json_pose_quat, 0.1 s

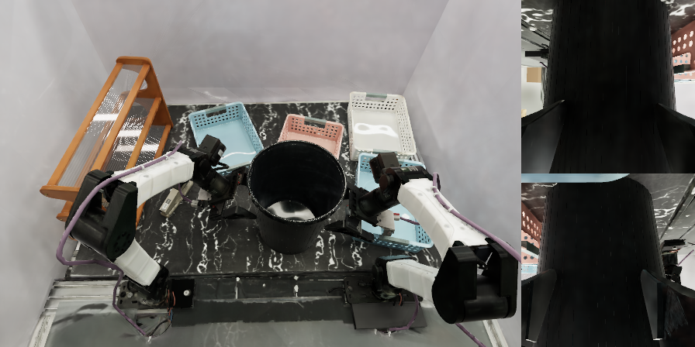R 175 -175 126, 6 51 -86, -98 19 5, 90. L 217 41 130, -13 -63 -77, 99 -17 -3, 90. Camera -199 21 864, 57 0 -82, -2 -100 -1
{"right": {"position": [0.175, -0.175, 0.126], "rotation": [0.187, -0.608, 0.749, 0.185], "gripper": 0.090}, "left": {"position": [0.217, 0.041, 0.130], "rotation": [0.210, 0.716, 0.610, -0.267], "gripper": 0.090}}

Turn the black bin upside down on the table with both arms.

{"right": {"position": [0.182, -0.157, 0.152], "rotation": [0.234, -0.615, 0.724, 0.207]}, "left": {"position": [0.211, 0.022, 0.154], "rotation": [0.249, 0.722, 0.573, -0.296]}}
